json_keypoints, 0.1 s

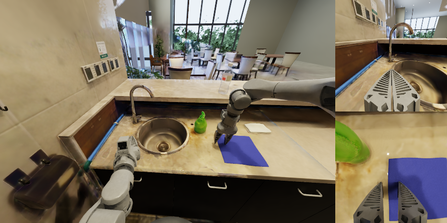R 571 -319 22, 11 -2 -99, -13 -99 1, 53. L 502 222 127, 94 18 -29, 19 -98 0, 0. Base. Camera 50 23 591, 84 0 -54, 0 -100 0
{"right": {"points": [558.0, -316.4, 141.4, 575.6, -282.2, 21.9, 566.4, -355.0, 22.3]}, "left": {"points": [389.4, 200.2, 161.1, 504.1, 212.4, 126.6, 500.3, 232.1, 126.6]}, "base": [0.0, 0.0, 0.000]}

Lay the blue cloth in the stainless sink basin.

{"right": {"points": [560.3, -315.7, 142.8, 578.9, -281.3, 23.5, 569.6, -354.4, 23.7]}, "left": {"points": [389.6, 200.1, 161.1, 504.3, 212.2, 126.5, 500.5, 231.8, 126.5]}, "base": [-0.1, -0.1, 0.000]}
